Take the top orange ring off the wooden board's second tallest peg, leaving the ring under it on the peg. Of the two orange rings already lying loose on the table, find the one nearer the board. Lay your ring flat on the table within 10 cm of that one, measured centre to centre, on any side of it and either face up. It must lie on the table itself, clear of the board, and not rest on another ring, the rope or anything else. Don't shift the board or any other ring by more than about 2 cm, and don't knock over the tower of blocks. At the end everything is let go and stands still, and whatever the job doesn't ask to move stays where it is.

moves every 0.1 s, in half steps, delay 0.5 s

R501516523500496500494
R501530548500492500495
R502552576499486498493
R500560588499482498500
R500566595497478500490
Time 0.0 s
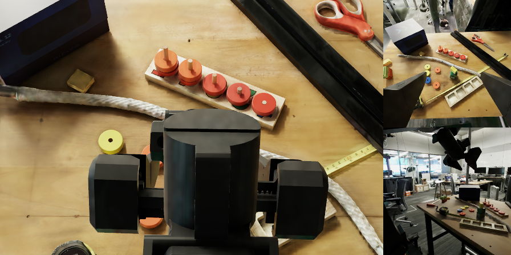C561 R502626310501565576600501497086

R499566597497474500500
R500566595497472497489
R497564595499472498500
R496566596499472498491
R493566596499474498500
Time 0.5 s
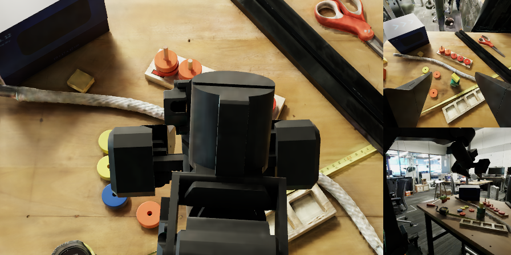C561 R503637325494566575600501507071

R492568594499476498493
R491568593499478498500
R487568585497484500500
R485566579499488498500
R484550559
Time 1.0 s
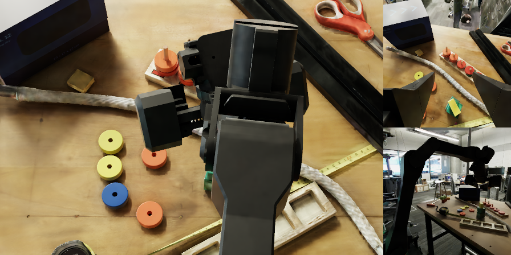C561 R503657351475569568595502532057

R484538541
R490518519
R496504508
hold
hold
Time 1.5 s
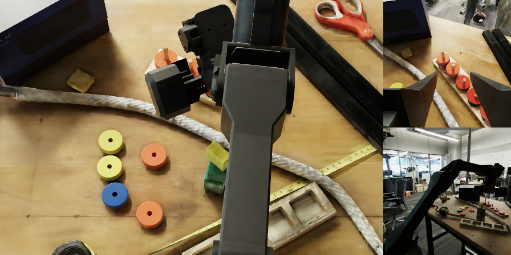C561 R500674370468570563590502544052

hold
hold
hold
R496510511
R489524522
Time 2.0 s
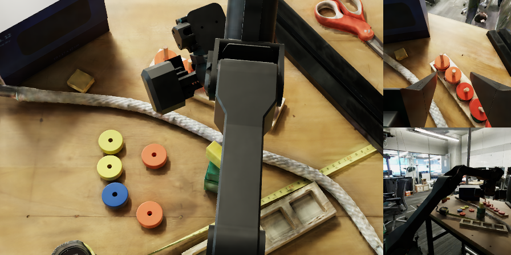C561 R499677374467570563589501545052

R491534523501500502500
R490540519
R496534511
R499524506
R500514500500500500476
R497506500500500500476
R497502500500500500488
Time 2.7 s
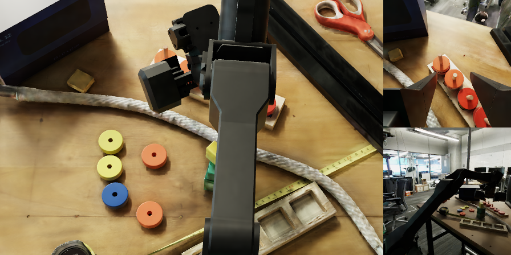C561 R497683377467570564589502545052

hold
hold
hold
R500492500500500500506
R502486499
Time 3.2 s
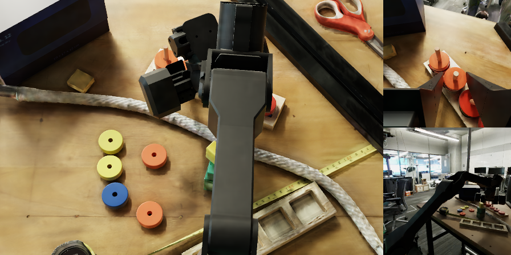C561 R497687378467570564589502545033

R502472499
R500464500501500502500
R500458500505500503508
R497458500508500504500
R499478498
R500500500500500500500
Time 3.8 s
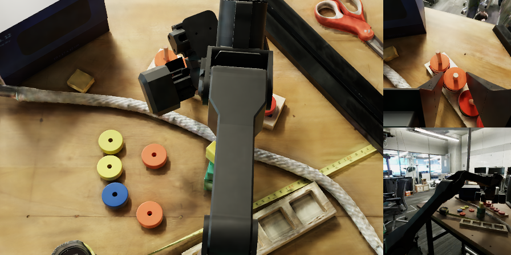C561 R497684378467570564589502545019

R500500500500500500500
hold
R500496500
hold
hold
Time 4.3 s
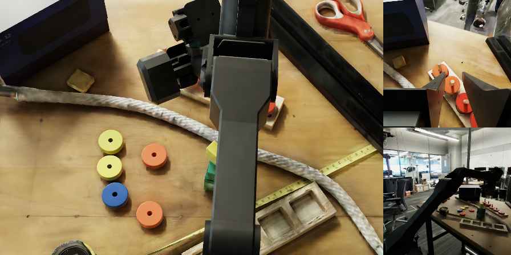C561 R497677378466567566590502544026

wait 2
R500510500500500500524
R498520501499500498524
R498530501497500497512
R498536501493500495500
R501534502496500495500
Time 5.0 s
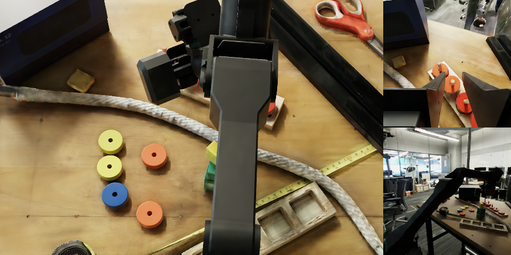C561 R497677378466567566590502544026

R501530502496500495500
R500524500
R501512502
R500508500
hold
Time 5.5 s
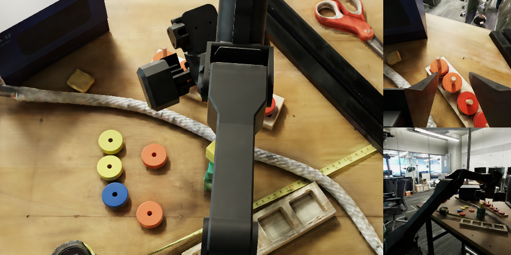C561 R497684378468569564590501544048

hold
hold
R500502500500500500496
R500502500
R499502498500500500481
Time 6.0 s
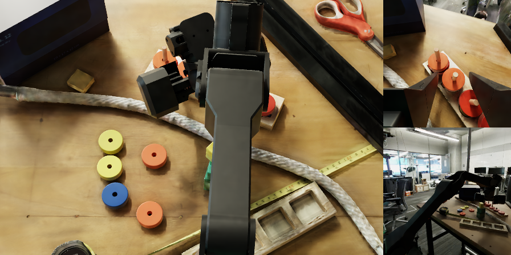C561 R497687378468570564590500544048

R500500500500500500488
R500500500500500500492
R500500500500500500495
R500498500501500502495
R500500500500500500495
R500494500500500500505
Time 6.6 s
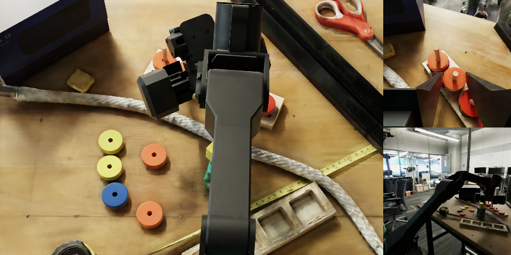C561 R497687378468570564590500544033

R499490498
R502488499
R500484500
R501488502
hold
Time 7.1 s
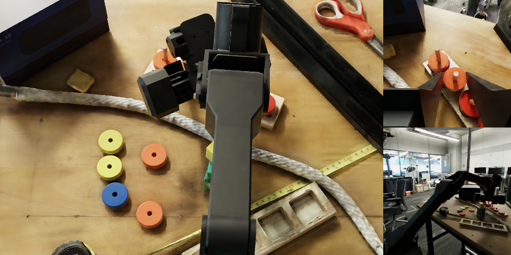C561 R497687378468570564590500544033

R503504500
R502504499
hold
hold
hold
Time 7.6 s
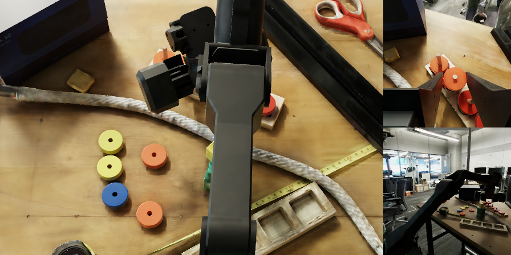C561 R497684378468570564590500544033

hold
hold
hold
hold
R501492502
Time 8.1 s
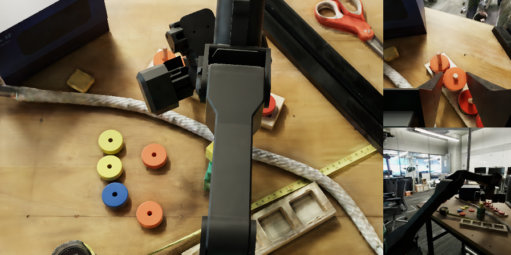C561 R497684378468570564590500544033

R501484502
R500476500503500500500
R499468498504498502500
R499472498504500502500
R497472500505500503500
R497484500
R500494500
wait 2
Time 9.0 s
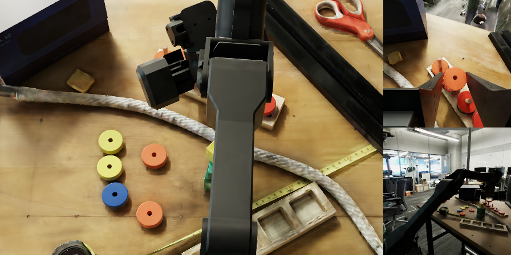C561 R497679378467569565589500545033

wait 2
R496492483500506500500
R494484464500510500500
R487482443498520501500
R486482432498528501500
R485492427497534500500
R487496430499534498500
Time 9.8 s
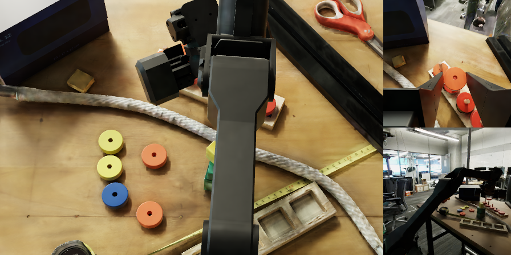C561 R497677377467567566590501544033

R488502432499534498500
R488504435498536501500
R488510435498536501500
R489516436498536501500
R487528436497534500500
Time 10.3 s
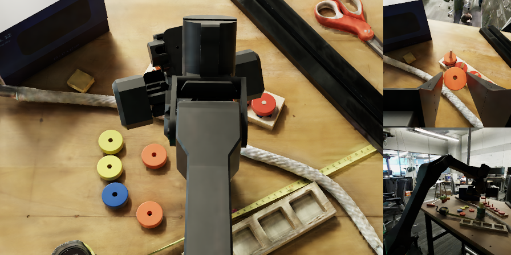C561 R493672361485568571598499521033

R487536436499534498500
R489552442500532500500
R492566449498528501500
R496564470500516500500
R497558484
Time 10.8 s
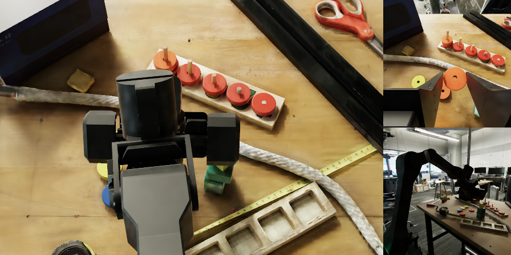C561 R489675344507569572600499492033

R499546496
R500532500
R500514500
R500504500
hold
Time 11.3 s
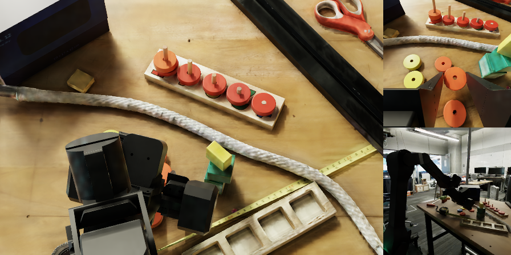C561 R487688334521569569596498473033

hold
R500500500500500500514
R500500500500500500511
R500498500500500500508
R500500500500500500495
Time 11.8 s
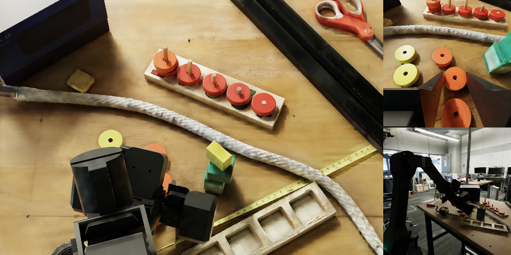C561 R487693333521569570596498474033

R500500500500500500506
hold
hold
hold
R500476500
R500454500
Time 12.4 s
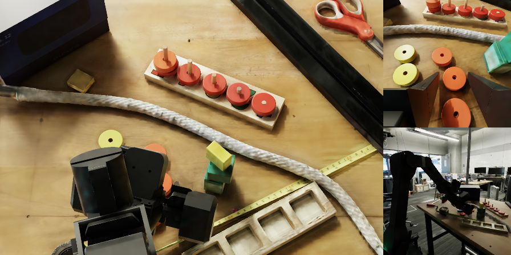C561 R487693333521569569596498474045

R499428498
R498416494
R497414487500500500508
R496414485500500500508
R496432480500500500523
R495448475500500500517
R497476484500500500510
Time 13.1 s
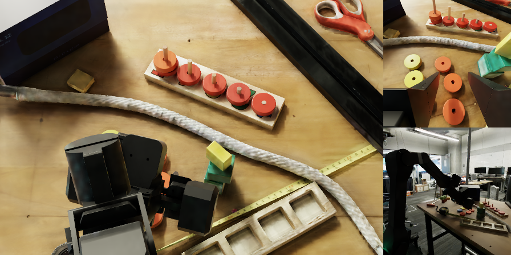C561 R486681333521569569596497474045

R498492494
hold
hold
hold
hold
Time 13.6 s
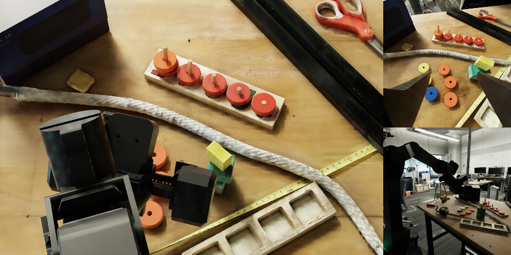C561 R485665329520569570597497474069

hold
hold
hold
hold
hold
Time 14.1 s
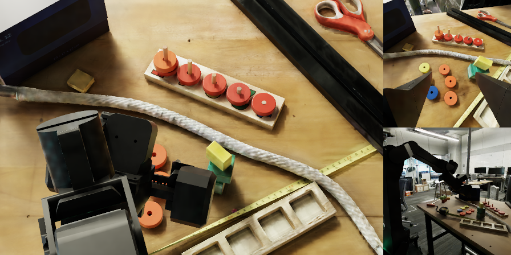C561 R485666329520569570597497474068

hold
hold
hold
hold
hold
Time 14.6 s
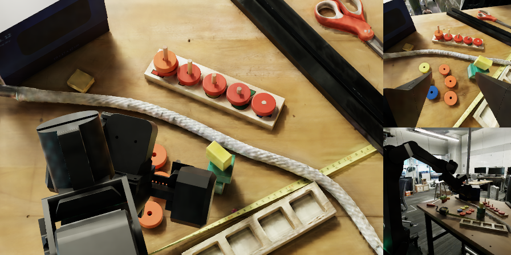C561 R485666329520569570597497474068

done
